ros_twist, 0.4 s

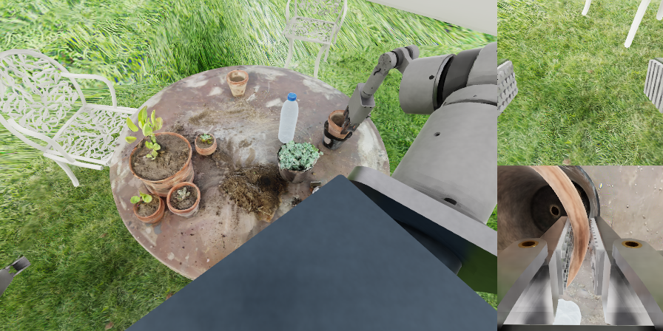R 344 -734 139, 12 -12 -99, -75 64 -17, 12. L 602 453 42, 73 2 -68, 2 -100 -1, 81. Base. Head -36 54. Camera 47 -36 817, 45 -35 -82, -59 -81 1

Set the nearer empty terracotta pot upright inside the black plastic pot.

right_twist: {linear: {x: 0.000, y: 0.000, z: -0.015}, angular: {x: 0.00, y: 0.00, z: 0.00}}
right_gripper: {position: 0.005}
left_twist: {linear: {x: 0.000, y: 0.000, z: 0.000}, angular: {x: 0.00, y: 0.00, z: 0.00}}
left_gripper: {position: 0.081}
cmd_vel: {linear: {x: 0.000, y: 0.000}, angular: {z: 0.000}}
head: {pan: 0.00, tilt: 0.00}
